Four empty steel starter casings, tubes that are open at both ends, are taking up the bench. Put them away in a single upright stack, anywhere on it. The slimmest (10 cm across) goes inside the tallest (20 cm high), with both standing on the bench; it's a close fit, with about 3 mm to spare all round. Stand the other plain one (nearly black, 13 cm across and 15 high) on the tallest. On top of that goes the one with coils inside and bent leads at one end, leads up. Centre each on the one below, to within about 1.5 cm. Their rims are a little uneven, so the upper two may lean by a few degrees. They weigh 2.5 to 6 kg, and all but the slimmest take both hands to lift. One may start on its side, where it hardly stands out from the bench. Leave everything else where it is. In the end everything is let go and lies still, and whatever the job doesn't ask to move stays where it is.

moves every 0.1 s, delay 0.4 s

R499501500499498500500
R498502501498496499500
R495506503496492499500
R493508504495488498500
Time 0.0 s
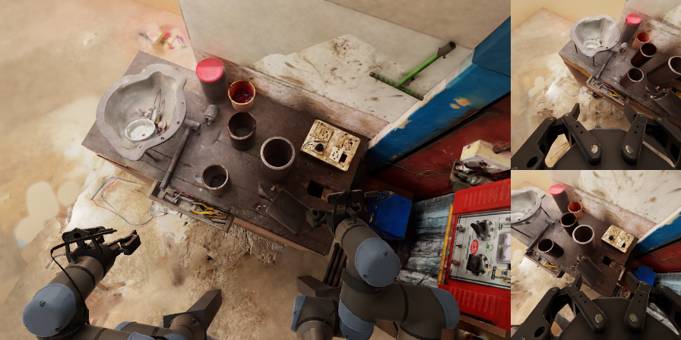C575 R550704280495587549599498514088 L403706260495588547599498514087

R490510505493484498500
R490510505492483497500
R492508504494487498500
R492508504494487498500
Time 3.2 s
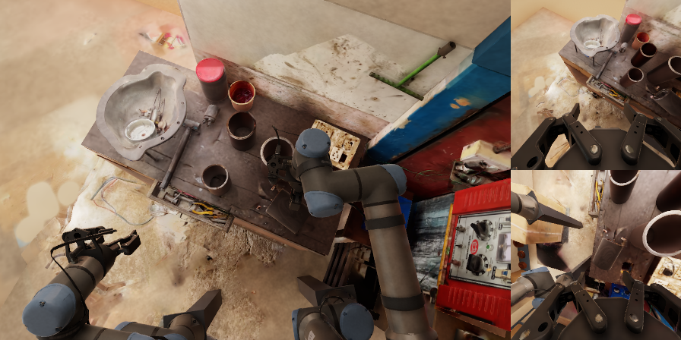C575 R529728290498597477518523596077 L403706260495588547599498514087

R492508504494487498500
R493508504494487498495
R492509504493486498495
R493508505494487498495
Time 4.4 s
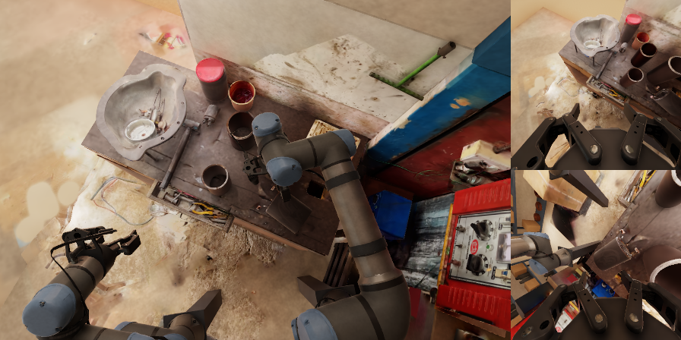C575 R521737294521589459474546585071 L403706260495588547599498514087

R494509504494487498500
R494509504494487498500
R494510504493485497500
R494509504494487498500
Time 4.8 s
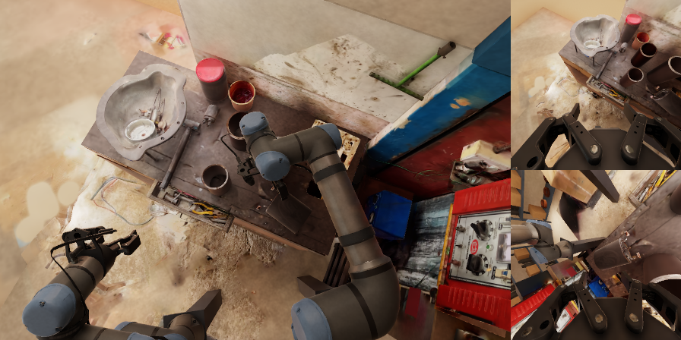C575 R519741295532584456461553575071 L403706260495588547599498514087

R496510503494487498495
R496511503493486498495
R496510503494487498495
R496510503496492498500
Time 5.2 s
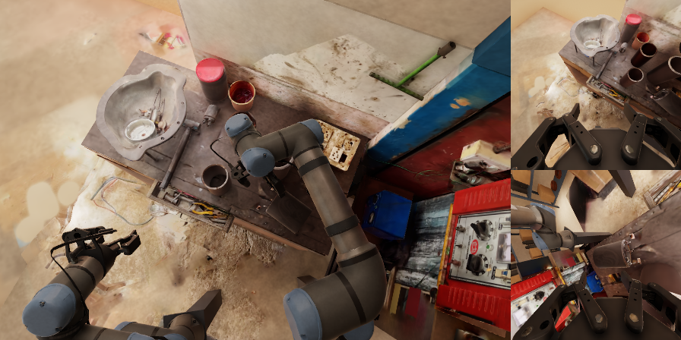C575 R517745296542580456450560562071 L403706260495588547599498514087

R496511502497496498500
R495516503496495497500
R495515503496495497500
R497512503497495497500
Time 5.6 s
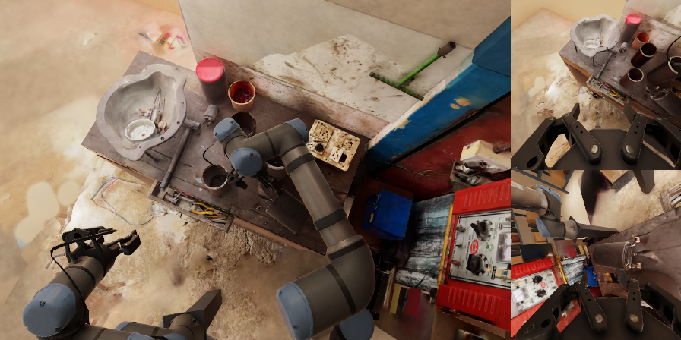C575 R516748297549576457444565551066 L403706260495588547599498514087

R498512501497497497500
R499514500498499497500
R499517500498500497500
R499517501498500497500
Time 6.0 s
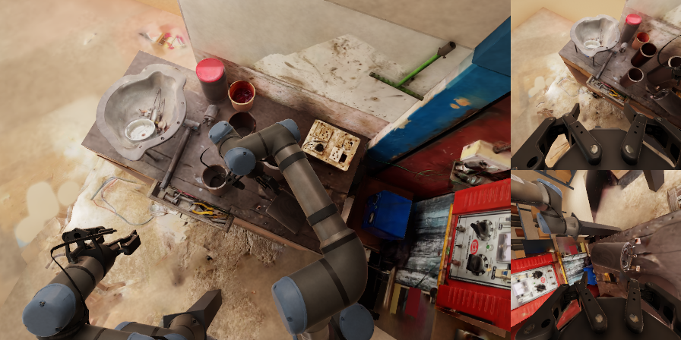C575 R514753298555572457444570545066 L403706260495588547599498514087

R499517501497500497500
R499517500497500497500
R499517500498500497500
R500516500498500497500
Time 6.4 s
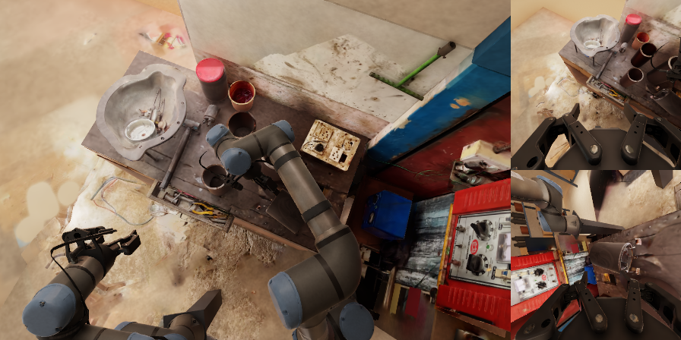C575 R514758298558569456446573542066 L403706260495588547599498514087

R500515500498500497500
R501513500498500498500
R500512500498500498500
R501511500
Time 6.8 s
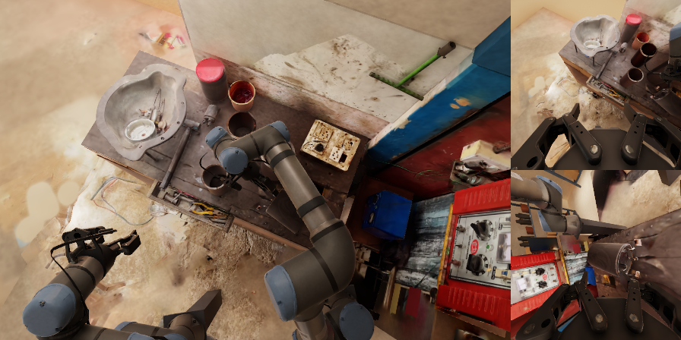C575 R514764298560565454449576540066 L403706260495588547599498514087

R501511500499500498500
R500509500
R500509500499500498500
R500508499
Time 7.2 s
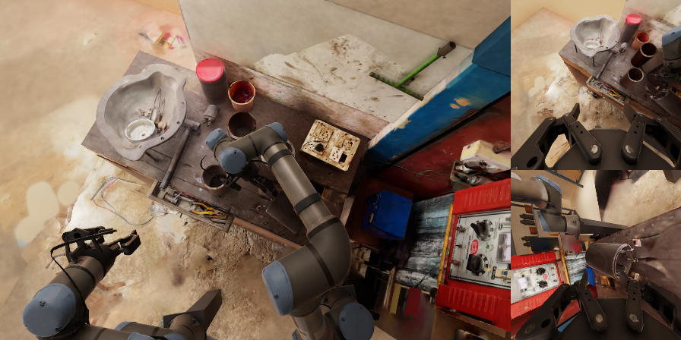C575 R514768298561562452450578538066 L403706260495588547599498514087

R501507499498500498500
R500506500
R500506500
R500505500
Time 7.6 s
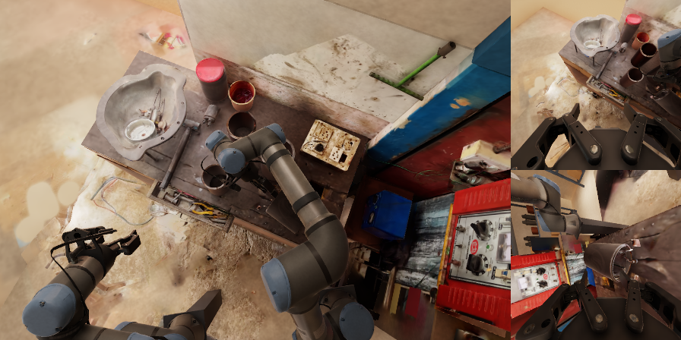C575 R514771298563561451452579537066 L403706260495588547599498514087

R500505500
R500504500499500499500
R500504500
R500504500
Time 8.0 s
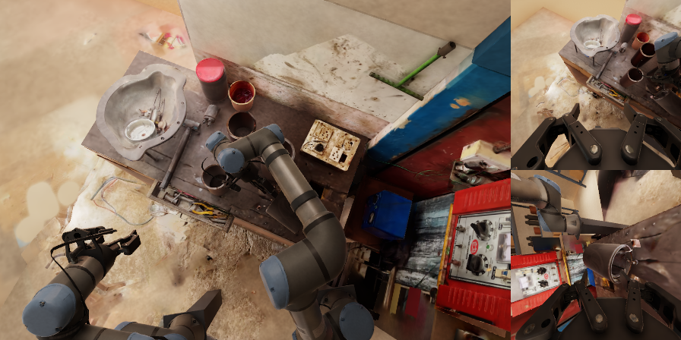C575 R514773298563560451453580536066 L403706260495588547599498514087

R500504500
R500504500
R500504500500500499500
R500504500
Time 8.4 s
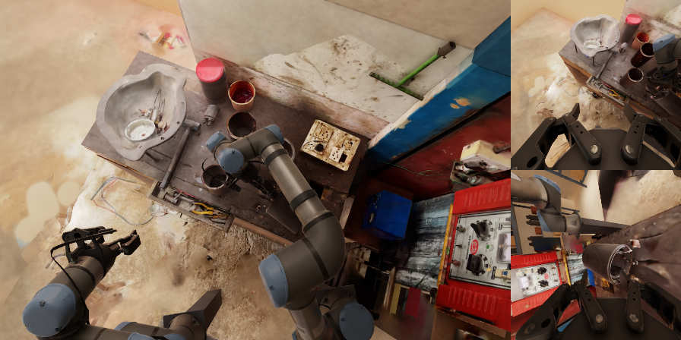C575 R514774298564559450453581536066 L403706260495588547599498514087

R500504500
R500503500499500499500
R500504500
R500504500
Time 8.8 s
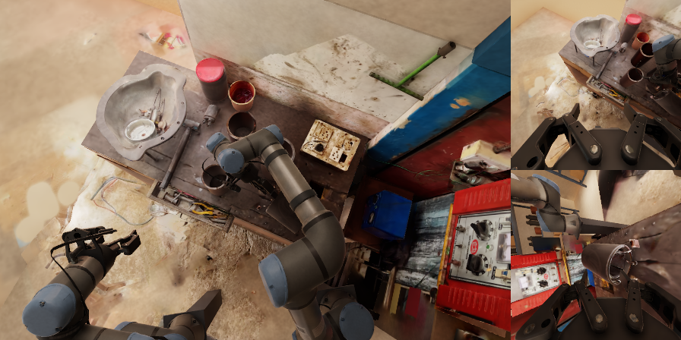C575 R515775298564558450454581536066 L403706260495588547599498514087

R500503500
R500502500
hold
hold
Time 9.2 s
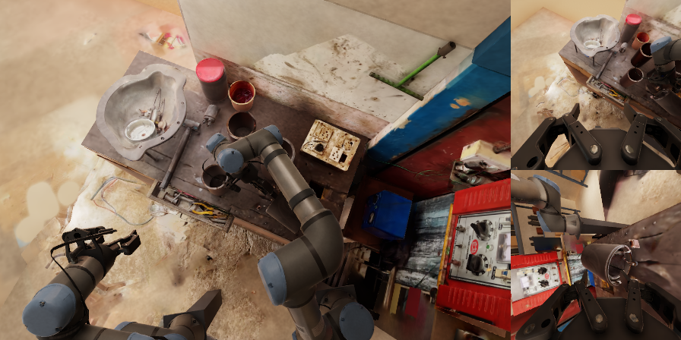C575 R515776298564558450455582535066 L403706260495588547599498514087

hold
R502502499
R504503498
R508505496500500500506
R510504496500500500506
R511505495500501500506
R509504496
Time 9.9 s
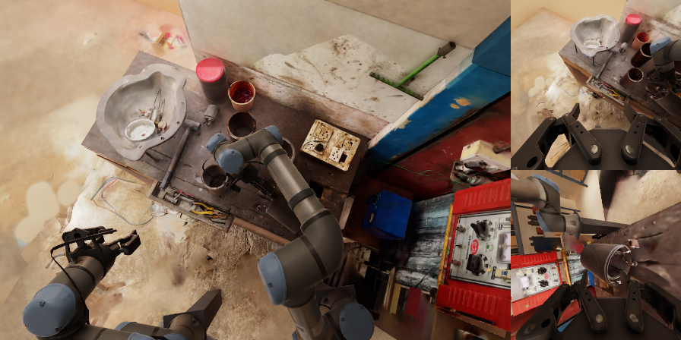C575 R515777297565557450455582535066 L403706260495588547599498514087

R508504496
R506503496
R506503496
R506503497
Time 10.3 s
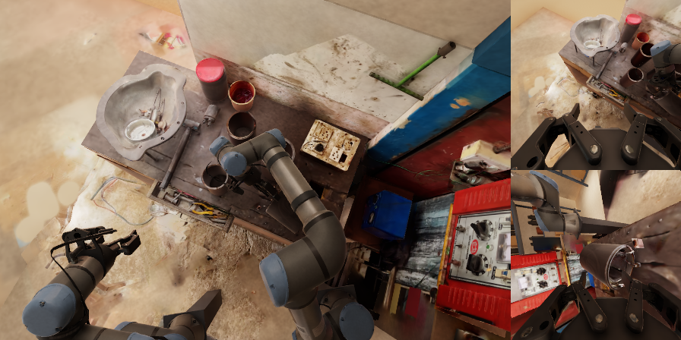C575 R518779295565557449455582535073 L403706260495588547599498514087

R506503497
R505502498
R504501498
R504501498
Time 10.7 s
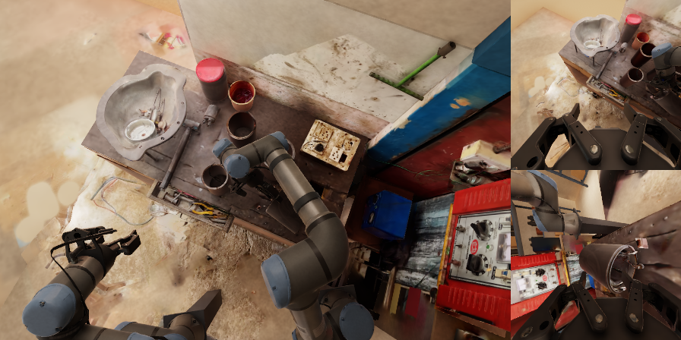C575 R520781294564557449455582535073 L403706260495588547599498514087

R504501498
R503501498
R503501499
R503501499
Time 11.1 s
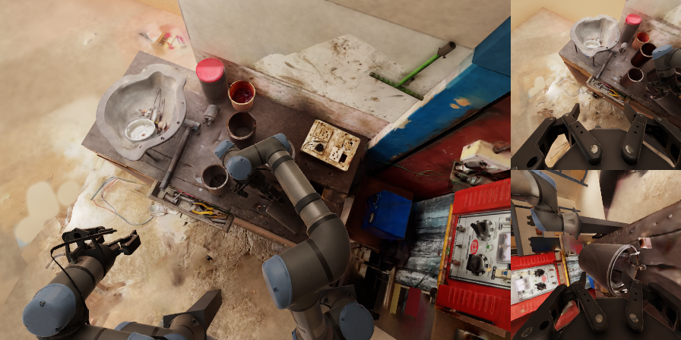C575 R522782293564557449455582535073 L403706260495588547599498514087

R503501499
R503500499
R502500499
R503500499
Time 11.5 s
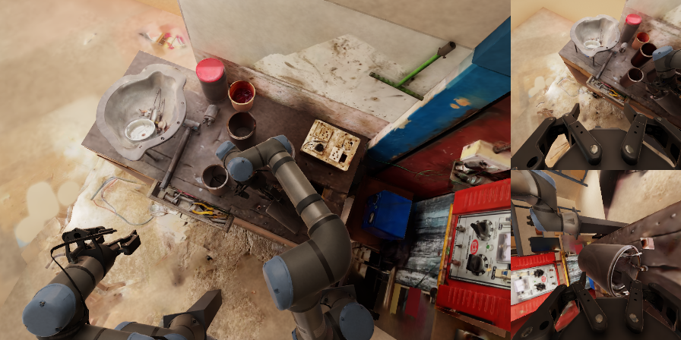C575 R523783292564557449455582535073 L403706260495588547599498514087

R502501499
R503500498
R502500499
R503500499
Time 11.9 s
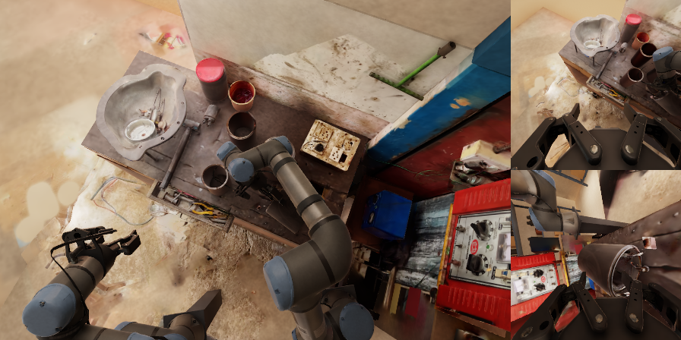C575 R523783292564557449455582535073 L403706260495588547599498514087

R502501499
R503501498
R502500499
hold
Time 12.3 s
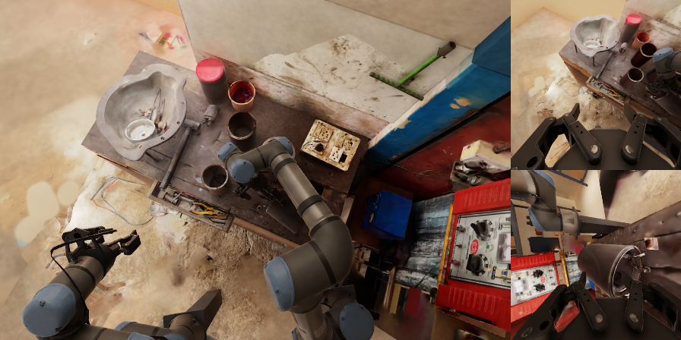C575 R524784291564557449455582535073 L403706260495588547599498514087

hold
hold
hold
hold
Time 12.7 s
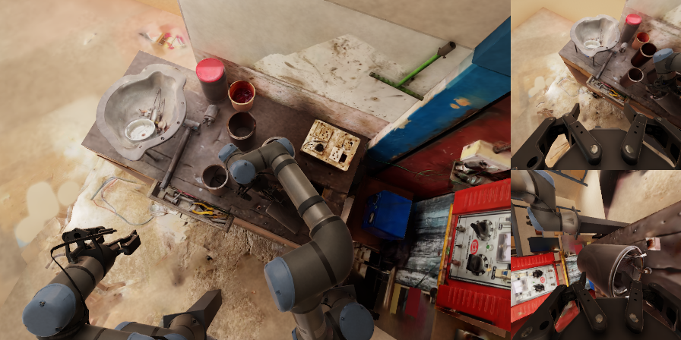C575 R524784291564557449455582535073 L403706260495588547599498514087

hold
R500500500500500500477
R500500500500500500477
R500500500500500500479
R500500500500500500494
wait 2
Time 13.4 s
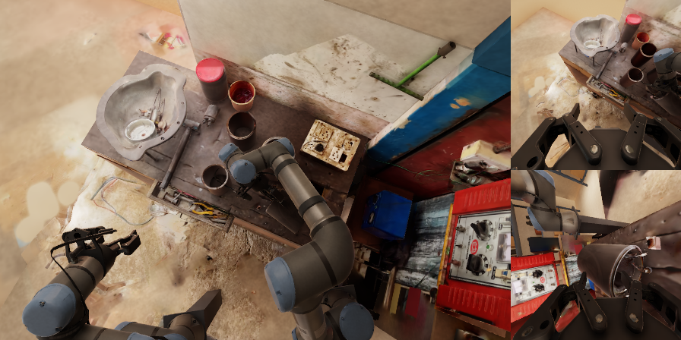C575 R525784291564557449455582535056 L403706260495588547599498514087

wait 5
R500500500500500500460
R500500500500500500460
R500500500500500500460
R500500500500500500460
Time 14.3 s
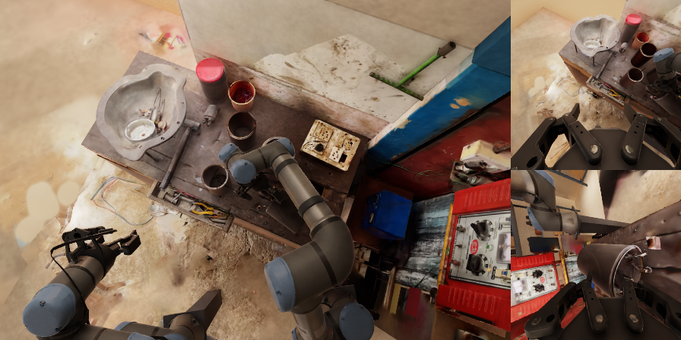C575 R525784291564557449455582535050 L403706260495588547599498514087

R500500500500500500460
R500500500500500500460
hold
hold
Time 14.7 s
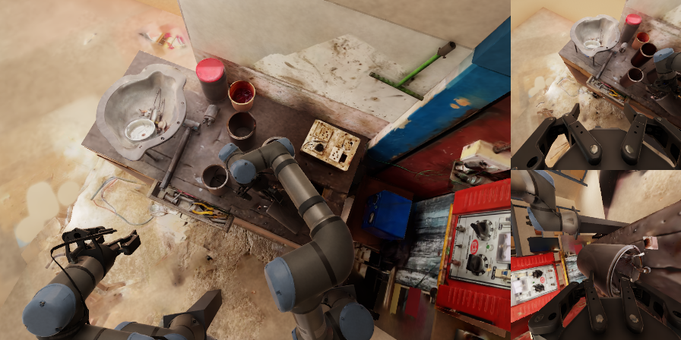C575 R525784291564557449455582535042 L403706260495588547599498514087

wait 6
R501499499
R502497499
R503495498501500502490
R504494497502500503490
R505492496503500504490
R506492496503500504490
R507491495503500504490
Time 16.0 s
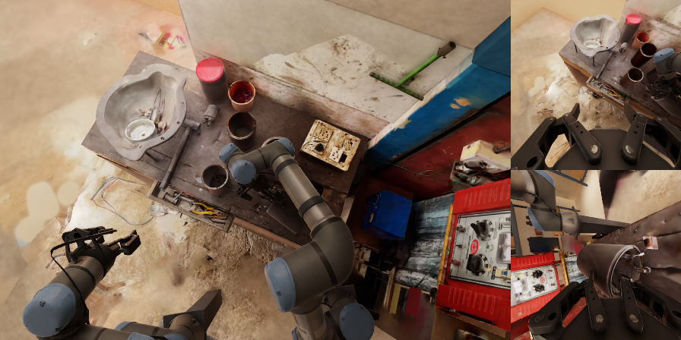C575 R525784291564558449455582536042 L403706260495588547599498514087

R500500500500500500490
R500500500
R498500502
R494497505
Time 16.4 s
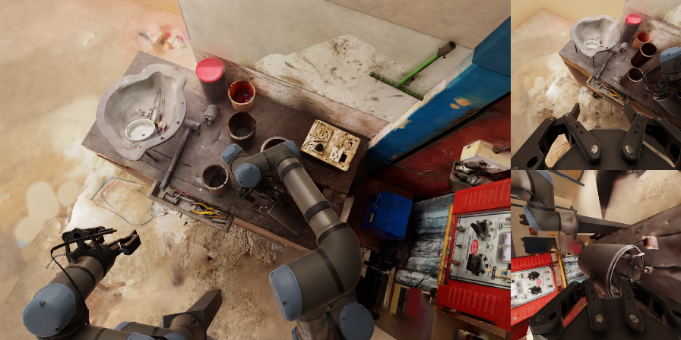C575 R526783290562561451452579537041 L403706260495588547599498514087

R495496505
R493499507
R489501510
R489501510
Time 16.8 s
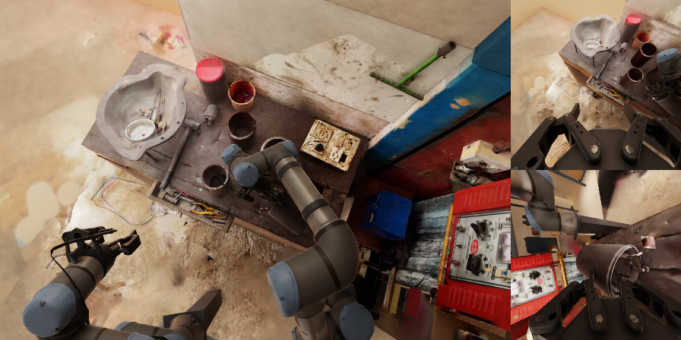C575 R526784290562560450452580537042 L403706260495588547599498514087

R493501505
R494502504501500500463
R496504502500500500465
R494504505501500500466
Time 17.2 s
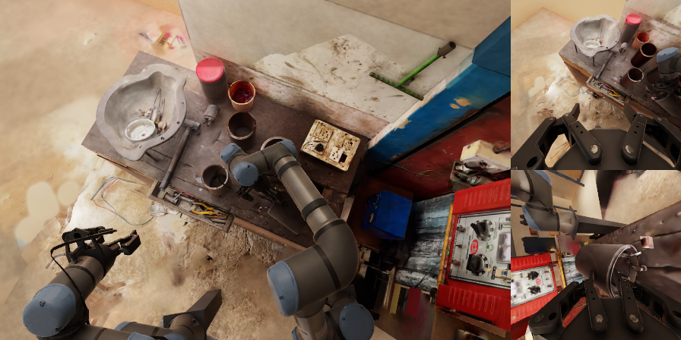C575 R525784291562560450452580537037 L403706260495588547599498514087

R497503501501500501466
R496505503
R496505503
R496504502
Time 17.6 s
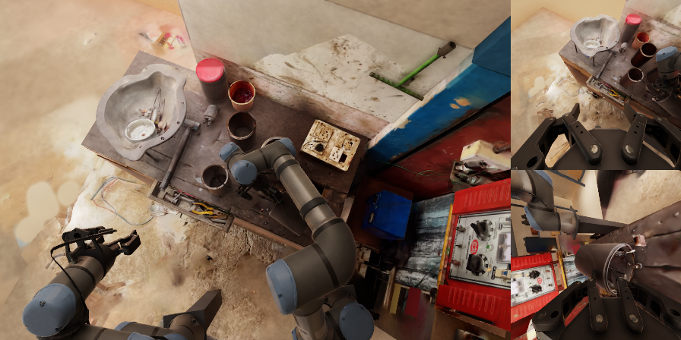C575 R524783291563560450453580537033 L403706260495588547599498514087

R496504502
R496504502501500501525
R496504502501500501525
R496504502501500501525
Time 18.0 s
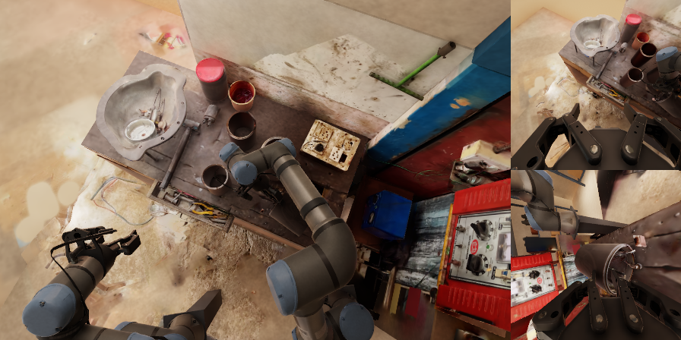C575 R524783291563560450452580537033 L403706260495588547599498514087

R499502500500500500517
R499502501500500500505
hold
hold
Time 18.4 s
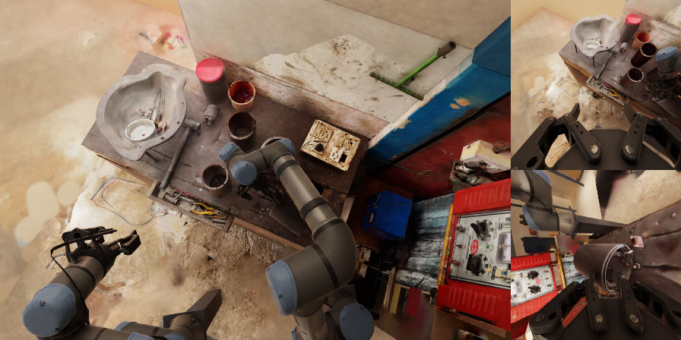C575 R524784292562561451452579537053 L403706260495588547599498514087

hold
hold
hold
hold
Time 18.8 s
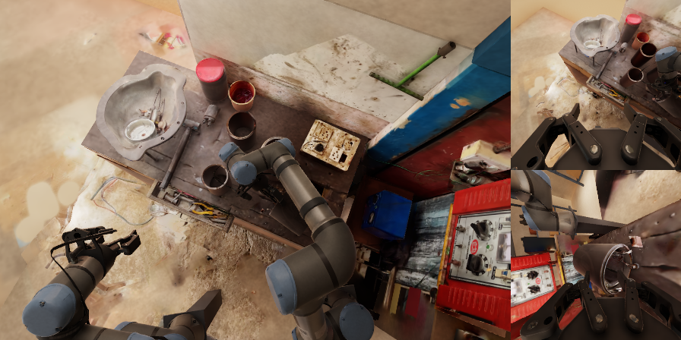C575 R523784292562561451452579537058 L403706260495588547599498514087

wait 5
R501500499499501498500
R501499498497501497500
R502499497495502496500
R503499498495501496500
R503500498495502496500
R503499499496501496500
R503499498496502496500
R503499499497501497500
